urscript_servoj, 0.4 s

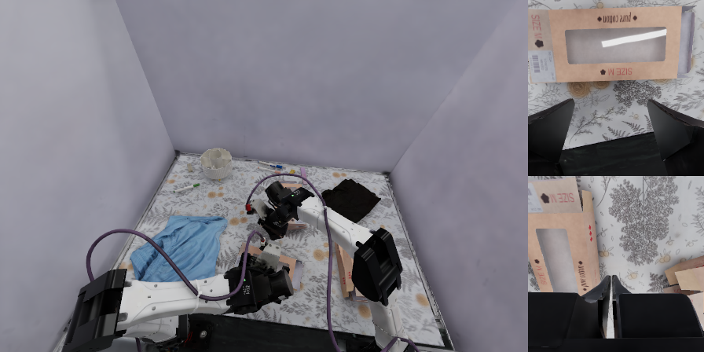R joints 43 126 108 -56 -21 -29, 307 47 74, -5 43 -90, 97 -21 -16, 2. L joints -71 77 49 -39 -32 -52, 153 67 85, 61 -13 -78, -22 -98 -1, 89. Camera -42 64 805, 66 4 -75, 10 -99 3
servoj([0.7552, 2.2012, 1.8935, -0.9826, -0.3668, -0.5115]) # right
rq_move(248) # right
servoj([-1.2419, 1.3424, 0.8497, -0.6834, -0.5603, -0.8989]) # left
rq_move(11) # left

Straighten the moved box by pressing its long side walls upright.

servoj([0.7488, 2.2190, 1.9092, -1.0259, -0.3963, -0.5392]) # right
rq_move(251) # right
servoj([-1.2493, 1.3674, 0.7927, -0.6114, -0.5975, -0.9237]) # left
rq_move(14) # left
